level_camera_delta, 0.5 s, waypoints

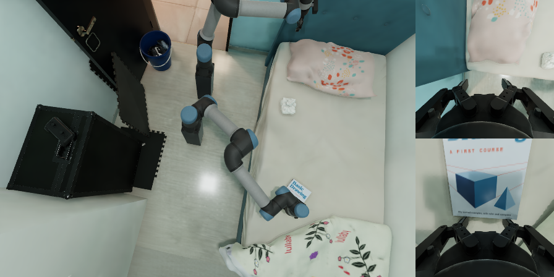R 535 1398 -170, 5 99 -9, 76 -10 -65, 85. L 624 1099 1078, 18 98 1, -12 3 -99, 85. Camera 1881, 0 97 23, 100 0 0

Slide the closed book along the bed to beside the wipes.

R533499529500485500501 L500500500500500500501
